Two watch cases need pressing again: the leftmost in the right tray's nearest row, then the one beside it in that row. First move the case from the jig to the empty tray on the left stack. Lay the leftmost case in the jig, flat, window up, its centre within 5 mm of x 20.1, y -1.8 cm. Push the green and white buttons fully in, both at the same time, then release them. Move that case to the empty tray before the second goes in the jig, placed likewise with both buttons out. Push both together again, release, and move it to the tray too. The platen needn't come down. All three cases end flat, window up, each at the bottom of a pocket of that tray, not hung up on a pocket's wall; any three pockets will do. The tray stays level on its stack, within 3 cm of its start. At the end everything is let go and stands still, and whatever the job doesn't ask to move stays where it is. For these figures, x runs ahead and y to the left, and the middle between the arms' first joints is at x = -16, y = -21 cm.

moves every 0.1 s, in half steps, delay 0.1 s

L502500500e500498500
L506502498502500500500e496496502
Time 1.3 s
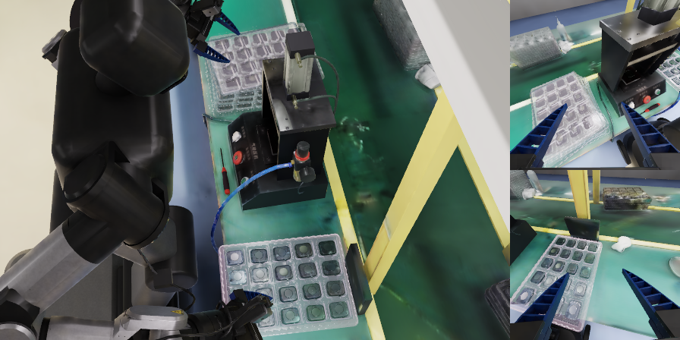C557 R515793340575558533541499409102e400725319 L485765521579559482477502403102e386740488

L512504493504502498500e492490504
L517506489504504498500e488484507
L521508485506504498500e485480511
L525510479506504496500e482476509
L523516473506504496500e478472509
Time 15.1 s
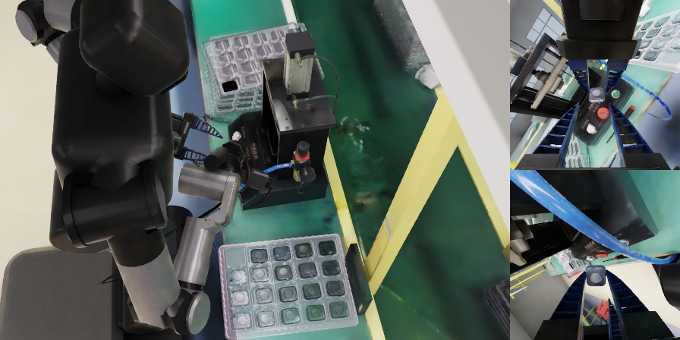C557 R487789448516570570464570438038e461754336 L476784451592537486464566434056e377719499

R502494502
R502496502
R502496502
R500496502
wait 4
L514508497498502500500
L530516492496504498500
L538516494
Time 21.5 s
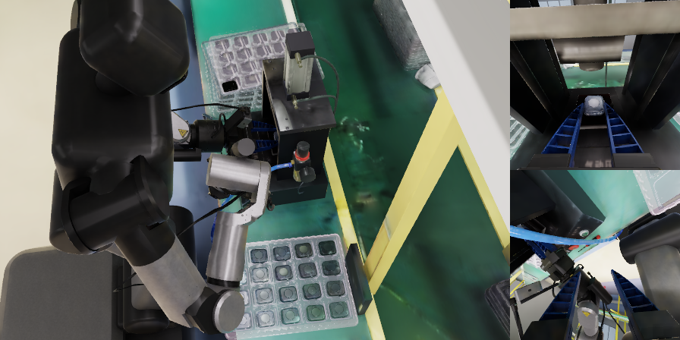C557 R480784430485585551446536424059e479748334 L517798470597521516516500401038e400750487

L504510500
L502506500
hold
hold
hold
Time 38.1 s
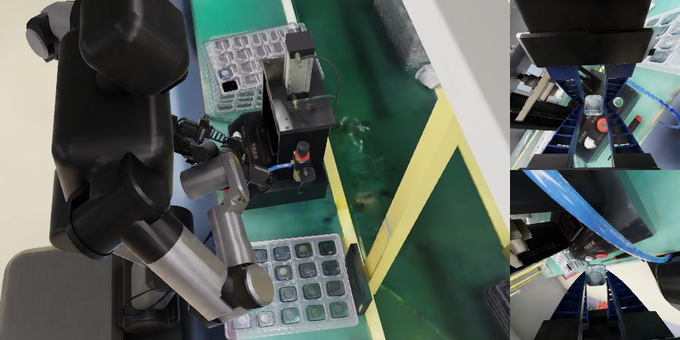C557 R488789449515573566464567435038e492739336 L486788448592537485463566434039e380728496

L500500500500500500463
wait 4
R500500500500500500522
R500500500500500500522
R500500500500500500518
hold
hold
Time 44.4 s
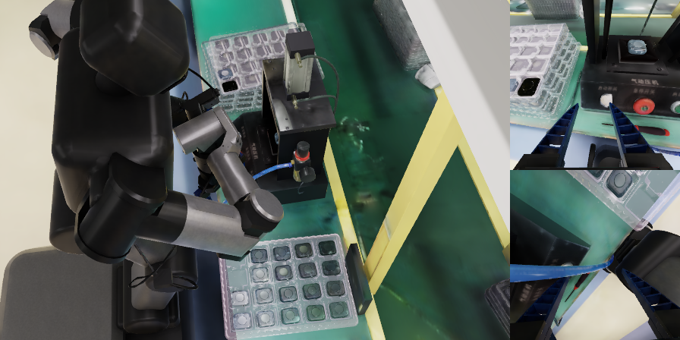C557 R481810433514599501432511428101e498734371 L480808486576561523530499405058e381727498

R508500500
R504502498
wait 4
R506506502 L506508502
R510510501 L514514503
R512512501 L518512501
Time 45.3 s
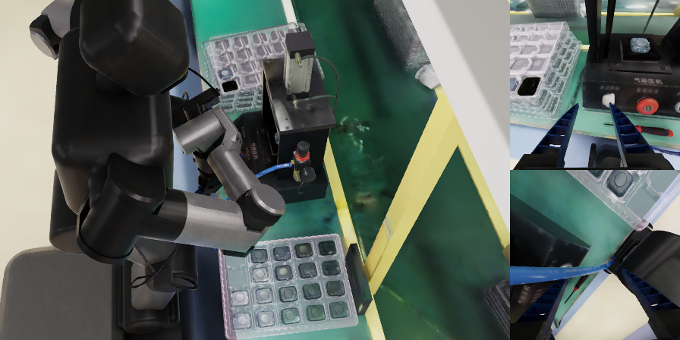C557 R482811433515599501432511428101e499732372 L480809487575562523530499405058e382728499

R510510501 L516510501
R508508502e508486506 L512508499
R508508500e510486505 L510506499
R512506499 L508504500
R510506499 L508504500
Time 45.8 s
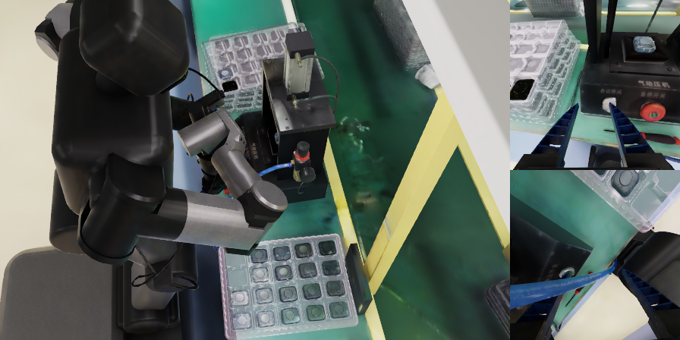C557 R483813433514599501432511428101e501730373 L483811488575561523530499405058e384730499

R508502500 L506504498
R508502498 L506504498
R508502498 L506504500
R508502498 L506504500
R508502498 L506504500
R508502498 L506504500
R508502498 L506504500
R508502498 L506504500
R508502498 L506504500
R508502498 L506504500
R508502498 L506504500
R508502498 L506504500
R508502498 L506504500
R496482494498500500500 L498486492
R483464489500498502500 L487468487502502496500
R477430483502488508500 L496448468503506488500
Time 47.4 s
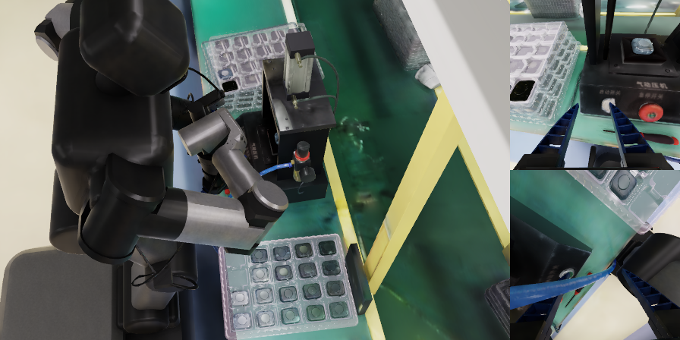C557 R483811432514599501432510427101e502729372 L483809487576560524530500405058e384730498

R481406473503480514500 L511440451505510482500
R498404458505468514500 L541442442505512476500
R507416442503460514500e549430433 L561452443505512474500
R512436431499458512500e540430430 L588474453505510476500
R519450433500458508500 L602492461503508482500
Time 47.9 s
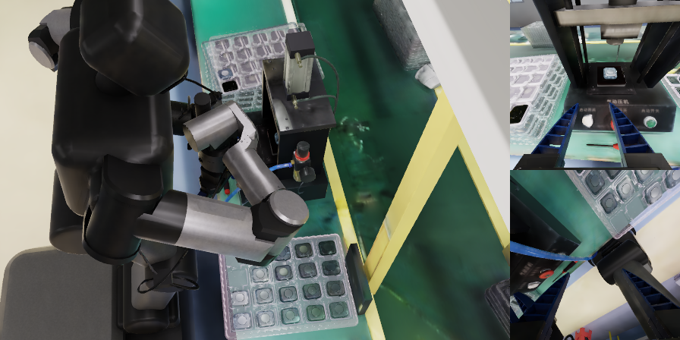C557 R479791421500600503453502412101e510719361 L492796475588544519521500402058e382733492

R511468447500468506500 L611504472503506486500
R508480464500478504500 L609514480501504488500
R501490482500488502500 L586514492500502492500
R502496496 L564510499
L542508502
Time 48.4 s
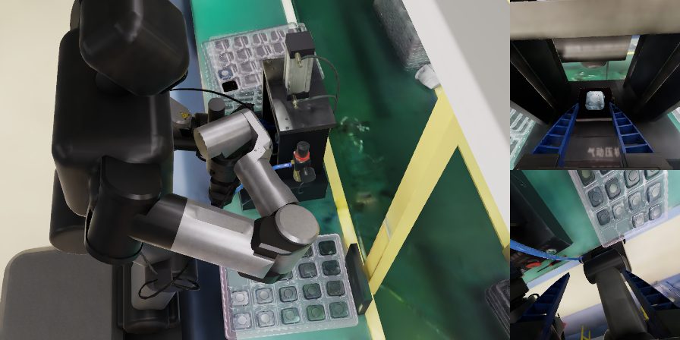C557 R481785410495600502473500404101e514711350 L516799470592535516517499401058e397748488

Re504488504 L530504502
Re504488504 L514502501
L506500500
hold
hold
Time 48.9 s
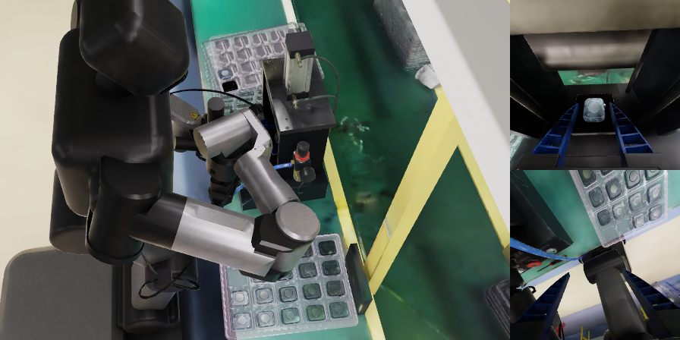C557 R481785411495600502473500404101e514710350 L521800471592535516517499401058e402751488

hold
L502500498502502500460
L500500498502502500460
L500500498500500500460
L500498500500500500463
L500500500500500500463
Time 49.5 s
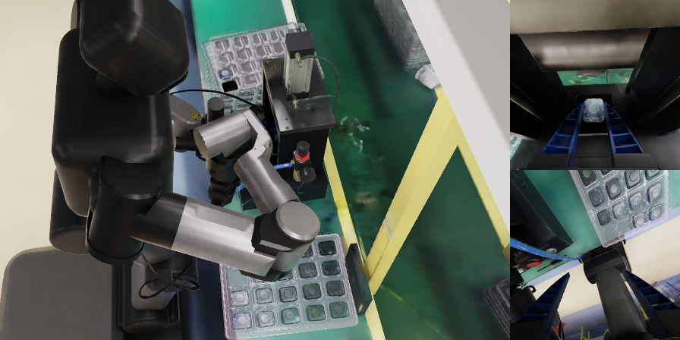C557 R481785411495600502473501404101e514709350 L521800471593534516517500401039e402751488

L500500500500500498463
L492486498
L484474497
L450472495
L417472492
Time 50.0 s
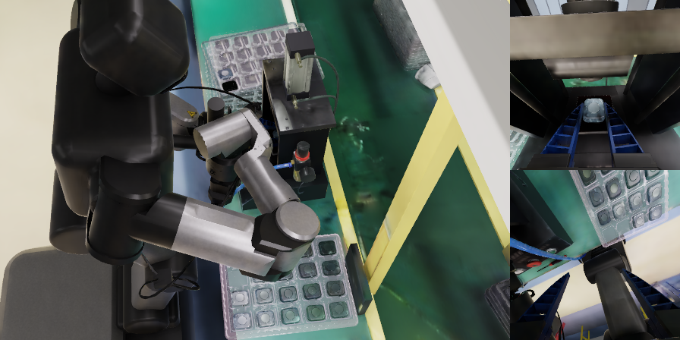C557 R481785411495600502473501404101e514709350 L518796470593533516517500401039e399749488

L398486497
L396494505
L406500533500496504490
L417502558500492504490
L437500589502490500490
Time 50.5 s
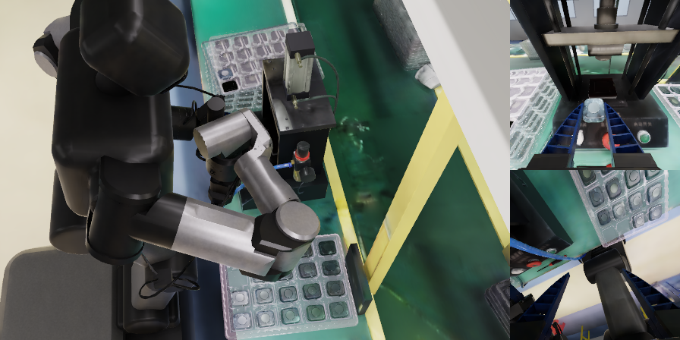C557 R481785411495600502473501404101e514709350 L495793474592534517519499402039e383735491

L449500607502490500490
L470502618504490502490
L482506621504490502490
L502510622502492500490
L514514621502494500490
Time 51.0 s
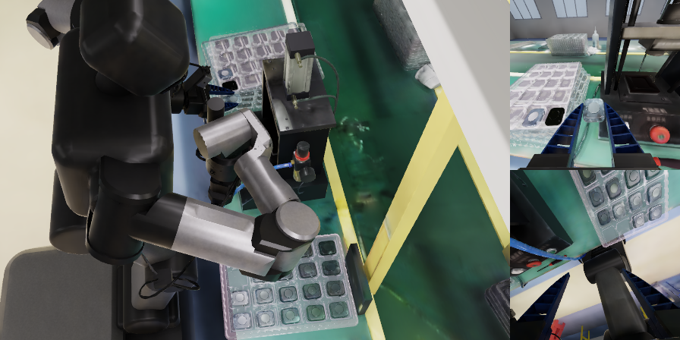C557 R481785411495600502473501404101e514709350 L486794502590535526528499404039e381722502

L532512608
L539514598
L538510574
L531506552
L517502523
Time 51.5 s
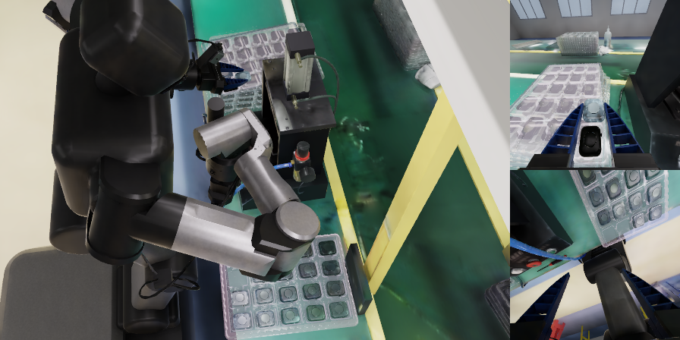C557 R481785411495600502473501404101e514709350 L493798526590535528530499405039e389721511

L506498508
hold
hold
L508512502
L514526503
L512524499
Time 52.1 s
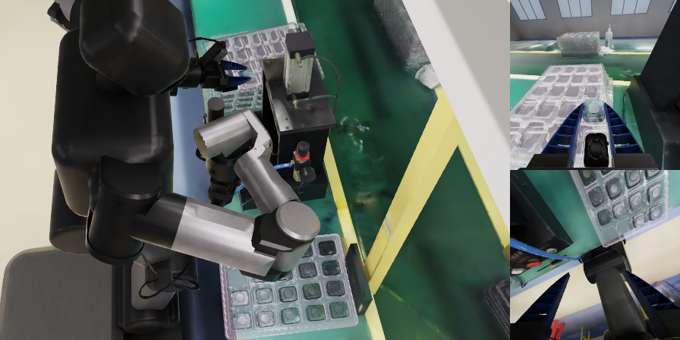C557 R481785411495600502473500404101e514709350 L495800529590534528530500405039e392723512

L506516500
L504514498
L502516498
L502510498
hold
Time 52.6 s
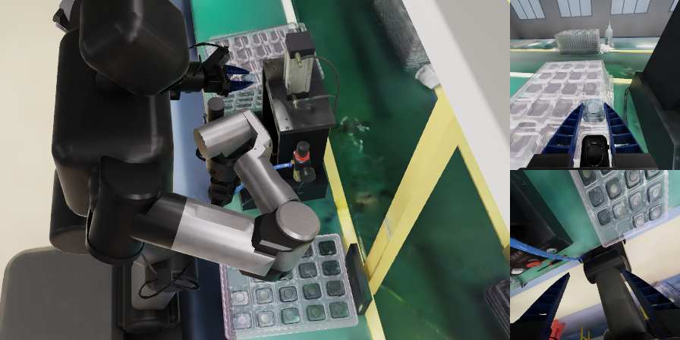C557 R481785411495600502473500404101e514709350 L496804529590534528530500405039e394727511

hold
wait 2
L500500500500498500518
L500500500500498500518
L500498500500500500515
hold
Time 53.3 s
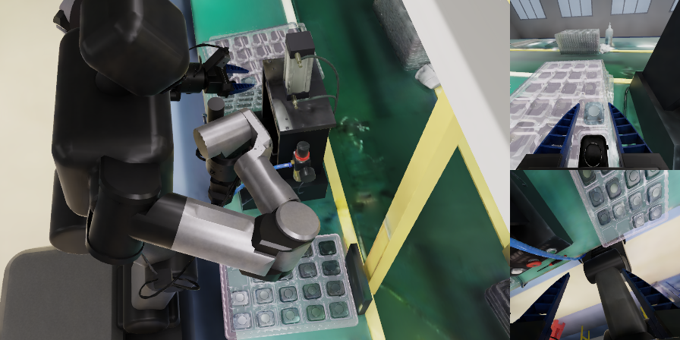C557 R481785411495600502473500404101e514709350 L496804528590534528530500405054e394727511

hold
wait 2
L496492500
L492482498
L470470498498504506500
L450464497497506510500
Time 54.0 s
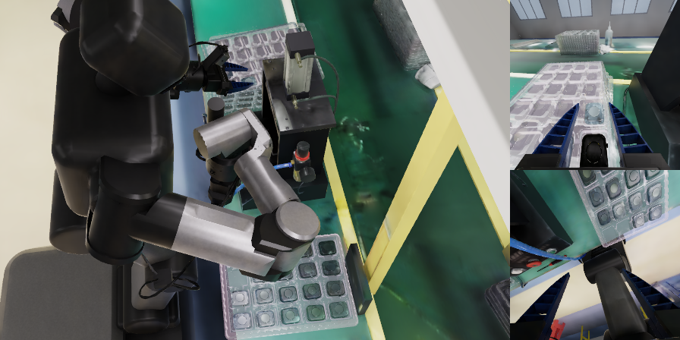C557 R481785411495600502473500404101e514709350 L495801528590535528530500405056e392723512

L424466494497510516500
L409470491495512518500
L409478491497512518500
L415484492497512518500
L436490493497510514500
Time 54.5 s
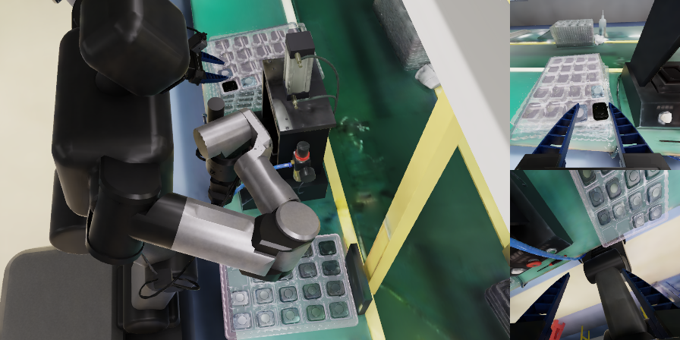C557 R481785411495600502473500404101e514709350 L475793526586547518521499402056e389701518

L454494496499508510500
L478496497500504506500
L494498500
hold
hold
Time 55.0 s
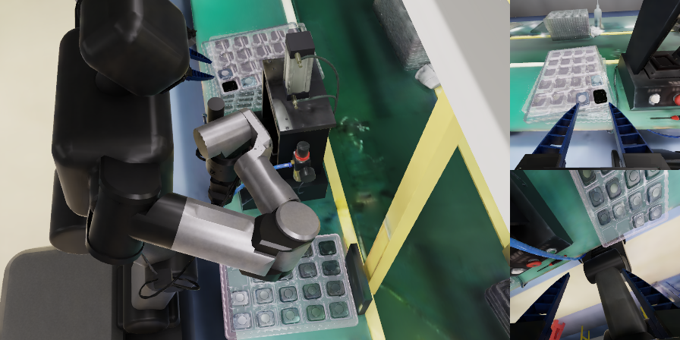C557 R481785411495600502473500404101e514709350 L468792525584553514516500401056e391691520

hold
hold
hold
hold
hold
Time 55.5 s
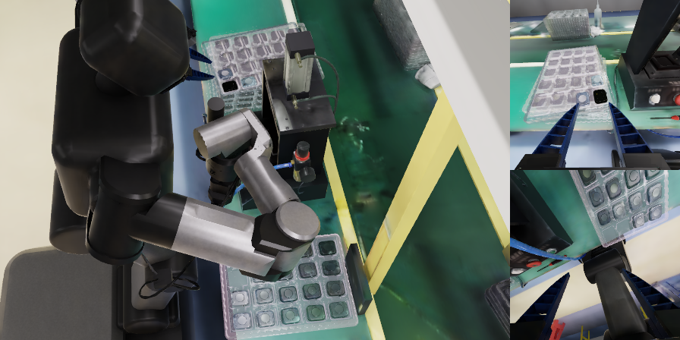C557 R481785411495600502473500404101e514709350 L468792525584553514516500401056e391691520

hold
hold
hold
hold
hold
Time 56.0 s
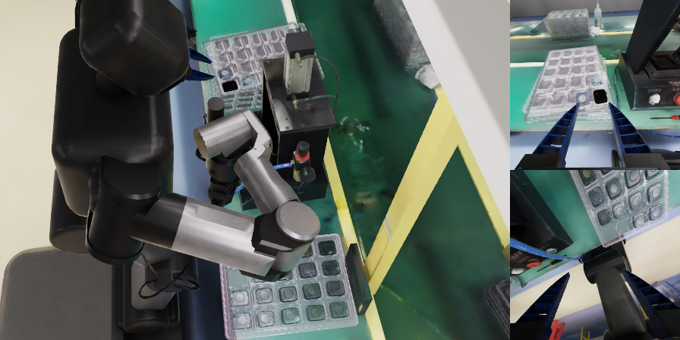C557 R481785411495600502473500404101e514709350 L468792525584553514516500401056e391691520

hold
hold
hold
hold
hold
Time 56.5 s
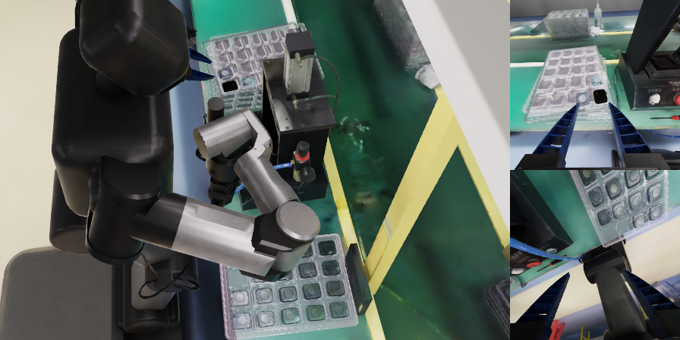C557 R481785411495600502473500404101e514709350 L468792525584553514516500401056e391691520

done
